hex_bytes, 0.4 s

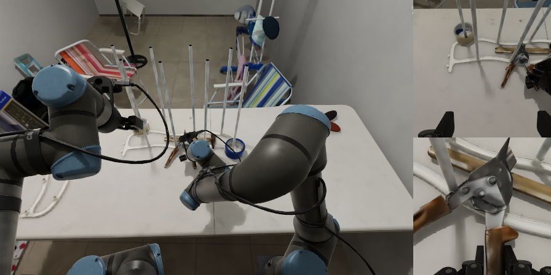R -68 898 598, -16 85 50, 91 -7 41, 25. L -256 504 430, -1 89 46, 100 -1 3, 88. Camera 927, 1 78 62, 100 -1 0

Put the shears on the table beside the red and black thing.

7F68197E4800800800FF6800800800800800800000
